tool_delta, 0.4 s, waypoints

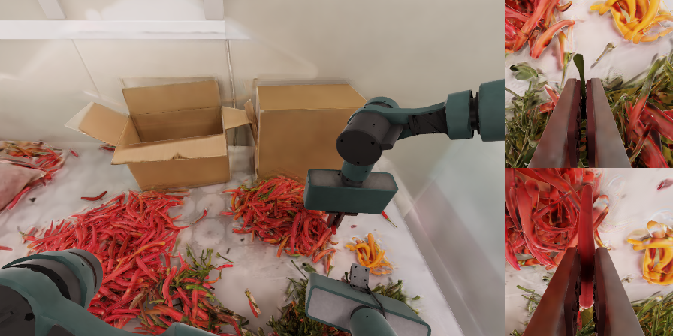R 178 471 291, 0 100 0, 100 0 -8, 5. L 176 489 162, 19 80 57, 94 1 -33, 2. Base. Camera 559, -1 71 70, 100 1 0

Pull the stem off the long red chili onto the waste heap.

R530420484500509500498 L445505452476492531498 B500500501
